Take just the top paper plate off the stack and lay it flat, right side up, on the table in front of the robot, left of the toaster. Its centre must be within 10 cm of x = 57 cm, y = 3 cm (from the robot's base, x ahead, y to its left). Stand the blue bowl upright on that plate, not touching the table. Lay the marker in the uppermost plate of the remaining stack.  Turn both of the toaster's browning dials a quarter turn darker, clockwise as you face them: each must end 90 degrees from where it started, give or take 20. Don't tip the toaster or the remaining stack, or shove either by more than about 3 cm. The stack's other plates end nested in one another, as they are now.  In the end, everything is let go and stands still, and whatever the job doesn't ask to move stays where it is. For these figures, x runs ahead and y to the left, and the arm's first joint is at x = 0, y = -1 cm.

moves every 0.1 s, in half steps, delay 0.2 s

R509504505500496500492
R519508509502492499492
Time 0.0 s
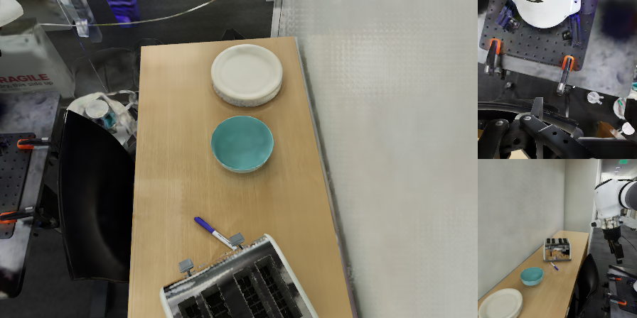C563 R369652377471595486473505596088e285550338

R541518520504482498481
R562526528506474498487
R588536539506464498476
R607546548506456500487
R630556560506446500478
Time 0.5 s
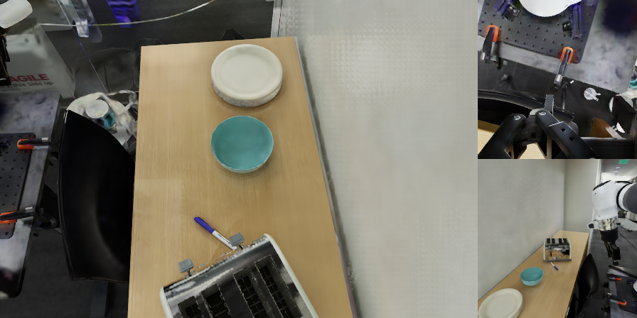C563 R374654379474596487466503594067e290548340

R645564567509440501488
R655570574509436501490
R660574576509434501500
R661576578509434501500
R661578580509434501500
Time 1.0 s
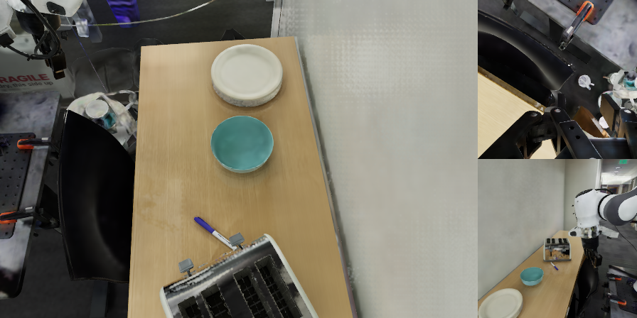C563 R396664389483597486437500578044e315543347

R663578579511434500500
R663578579511434500500
R664578576510434498500
R667578573510436498500
R669580572512436497500
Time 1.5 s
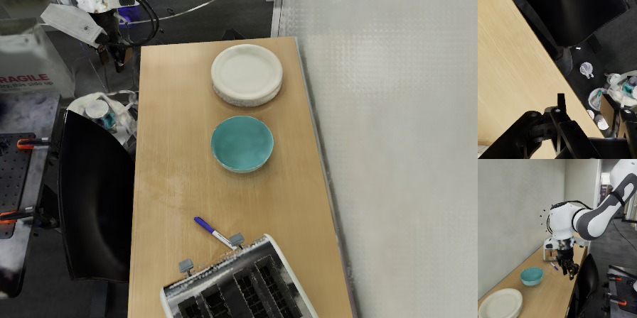C563 R423676403491599487411498546044e344548357

R671580571512436497500
R671582571512434497500
R669584572512434497500
R660580571512438497500
R651578571512442497500
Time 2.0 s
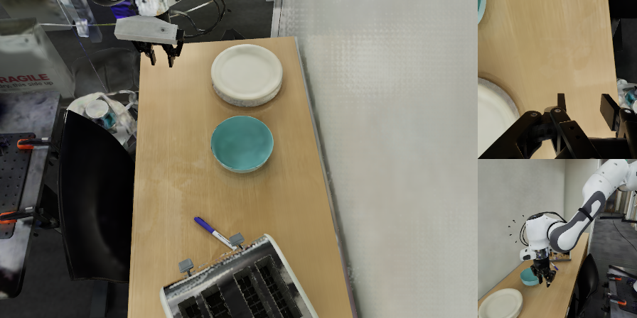C563 R451688416498600492400498508044e367562364

R631568560510450498500
R613560552508458499500
R587546537504468500500
R565536527503476501500
R541524515501484502500
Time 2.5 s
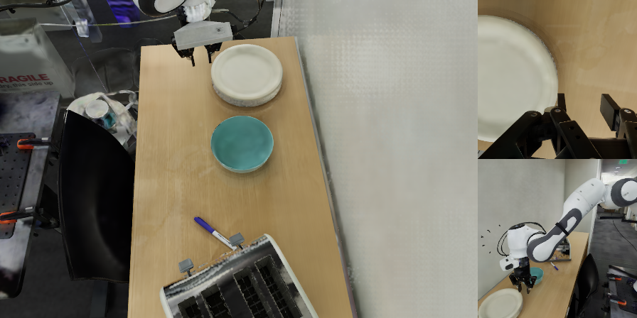C563 R474699427503600499403502476044e383580368

R524516505499490503500
R511510500499494503500
R505508496497494503500
R502508495497496503500
R501510493497496503500
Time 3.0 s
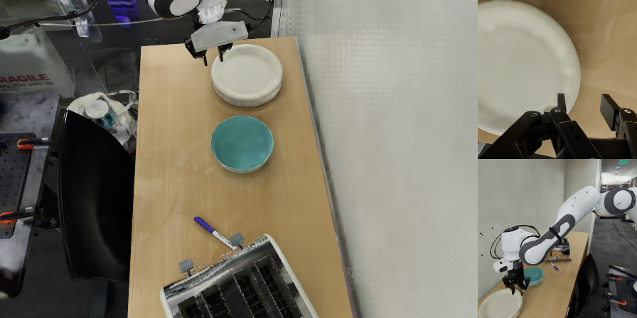C563 R480702431504600502405504469044e387588369

R502510495
R500508496
R501504497
hold
hold
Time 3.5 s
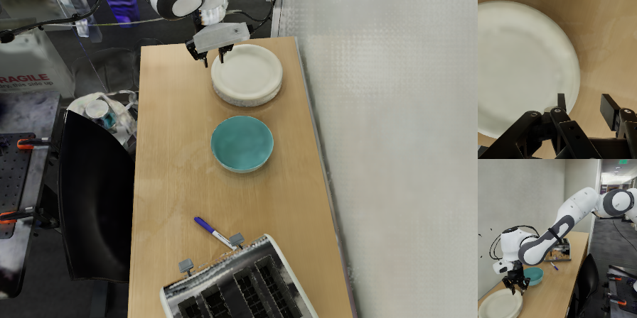C563 R480703430502600500405502468044e388589369

hold
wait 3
R498510501500500504500
R500518500497500508500
R503542503495500515500
R508564508493500520500
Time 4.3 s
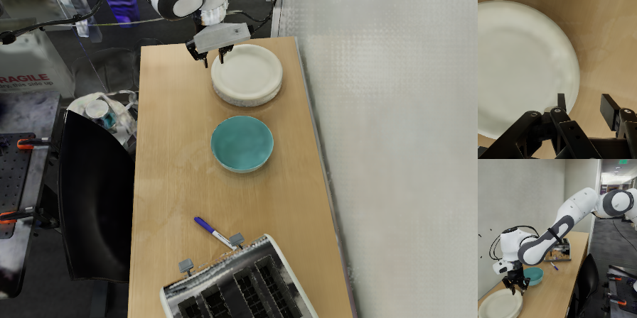C563 R480703429501600500405501467044e388591370

R513580514495500524500
R517590521495500524500
R519582525497502519500
R518572527500502511500
R515558526502502506500
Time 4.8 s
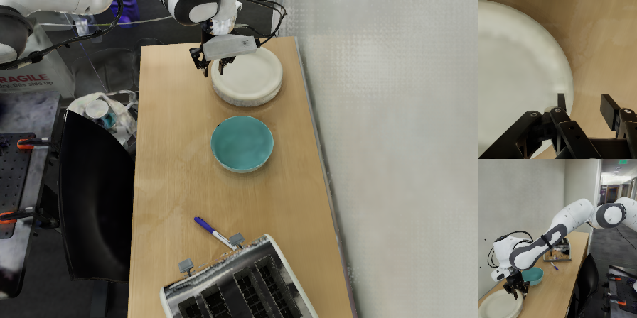C563 R479711427489599494406487467044e392603372

R512542523
R510526520
R507518517
R504510516
R502504514
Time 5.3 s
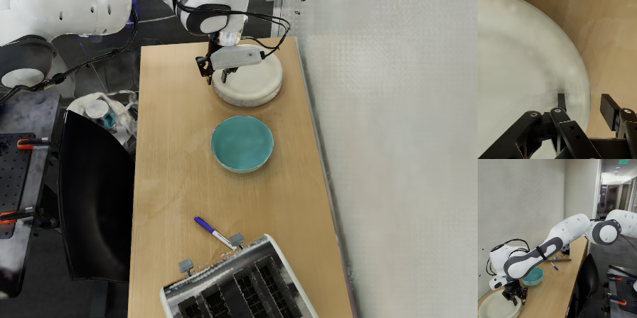C563 R481723429483598493407482468044e393621377

R502502514
R499502513
R499502513
R498504512
R498502510
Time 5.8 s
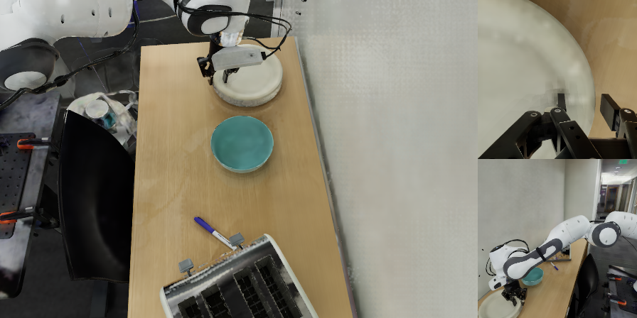C563 R482723429484598493407482468044e393623377

R499502507
hold
hold
hold
hold
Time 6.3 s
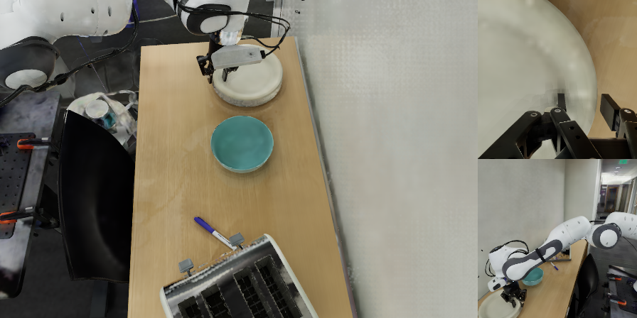C563 R481723431484598494407483468044e392624378

hold
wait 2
R499500498500500500460
R499500498500500500460
R499500498500500500460
R499500498500500500469
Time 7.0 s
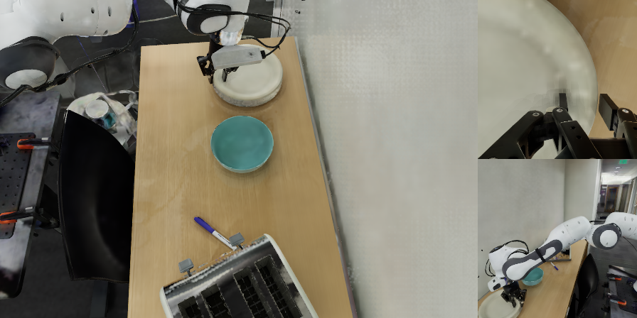C563 R482723431484598494407483468036e392624378

R497504497501500502470
R495504498501500502471
R495504498501500502471
R495504498
R495504498
R495504498
R496504500
R496504500
R496504500
R497502499
R497502499
R497502499
R497502499
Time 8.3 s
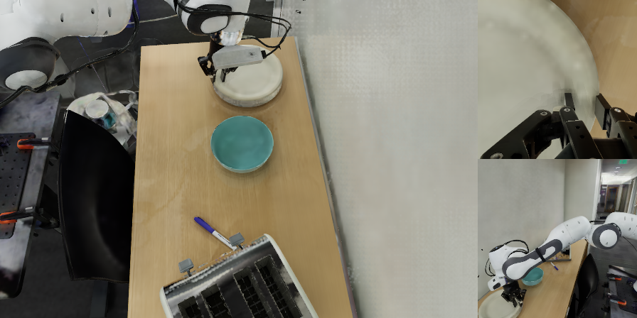C563 R482723431484599494407483468029e393624378

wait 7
R497496499
R497492499
R497480499
R498468501499500498490
R501452502502500490490e501408482
R503440503506500482490
R503432503509500470473
R502426499512502460475
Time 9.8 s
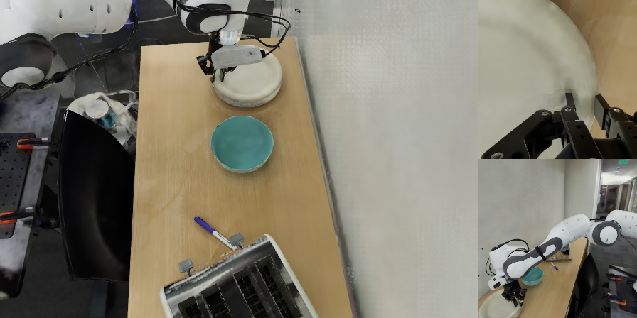C563 R481721431485599495407484467026e393619377

R496428495512502451478
R482436488512502445482
R464454482512500445485
R451466482510500446487
R451470482510500450489
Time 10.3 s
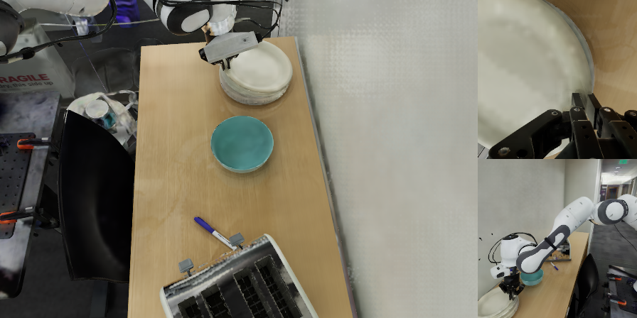C563 R489710433513599507406514469012e390597371

R473454492510500452489
R491438504510500461489
R502434514508498468490
R509438522505498476490
R513446527504498483490
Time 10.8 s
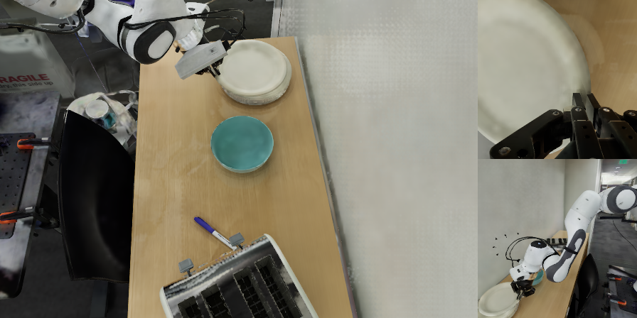C563 R482712428537592513412539471011e384584371

R514452529503496488490
R518454532503496488490
R519456531503496488490
R517464525502498490490
R512476519
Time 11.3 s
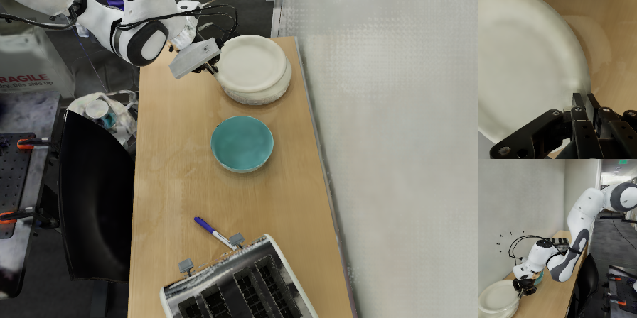C563 R481709428541590514414543472010e381581373

R509488511
R509498505
R506504500
R506506500
R504506500
